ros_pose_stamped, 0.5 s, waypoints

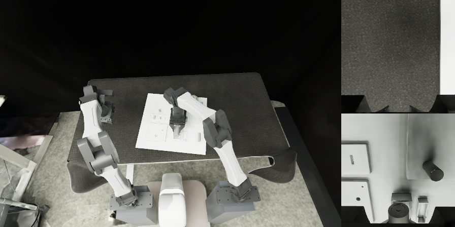R 336 16 58, -3 4 -100, -18 -98 -3, 29. L 359 365 138, 37 -5 -93, -14 -99 0, 33. Camera -164 48 996, 55 -1 -84, -5 -100 -3
right_pose: {position: {x: 0.3361, y: 0.0156, z: 0.0580}, orientation: {x: -0.996, y: 0.088, z: 0.017, w: 0.019}}
right_gripper: {position: 0.0293}
left_pose: {position: {x: 0.3594, y: 0.3647, z: 0.1378}, orientation: {x: 0.979, y: -0.071, z: 0.188, w: 0.014}}
left_gripper: {position: 0.0334}

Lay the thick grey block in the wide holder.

right_pose: {position: {x: 0.3307, y: 0.0123, z: 0.0419}, orientation: {x: -0.995, y: 0.090, z: 0.038, w: 0.004}}
right_gripper: {position: 0.0000}
left_pose: {position: {x: 0.3594, y: 0.3646, z: 0.1386}, orientation: {x: 0.980, y: -0.070, z: 0.188, w: 0.012}}
left_gripper: {position: 0.0333}
